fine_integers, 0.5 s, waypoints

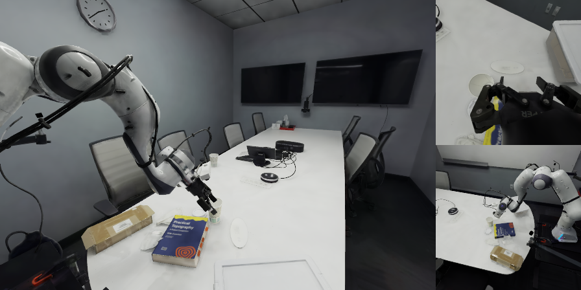R 663 -152 171, 33 -53 -78, -83 -55 2, 88. Camera 99 -537 662, 81 52 -28, 54 -84 -2
66299,-15175,17089,23727,-12687,8176,8779

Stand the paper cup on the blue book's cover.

71911,-1258,13499,20506,-11272,12226,8820
